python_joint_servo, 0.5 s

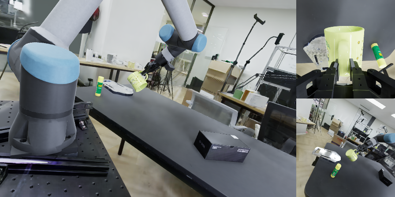R joints -169 -62 89 -101 -56 71, 521 380 178, -34 49 -80, -89 -46 9, 16. Camera -49 -440 349, 59 75 -30, 80 -53 27
arm.servo_j([-2.945, -1.086, 1.562, -1.764, -0.986, 1.235])
arm.gripper.move(0.016)

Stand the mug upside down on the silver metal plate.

arm.servo_j([-3.031, -0.990, 1.518, -1.477, -0.661, 0.892])
arm.gripper.move(0.000)
